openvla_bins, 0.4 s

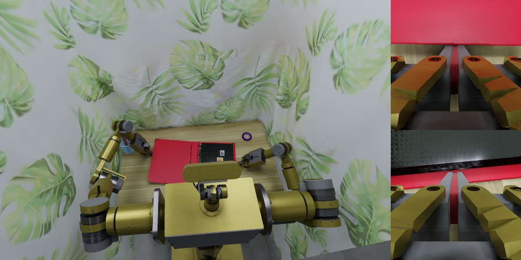R 278 224 1401, -60 37 71, 16 -81 56, 0. L -301 162 1466, 40 53 75, -4 82 -57, 0. Camera 1306, -3 -57 -82

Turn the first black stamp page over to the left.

126 129 128 128 128 128 0 128 128 128 128 128 128 0
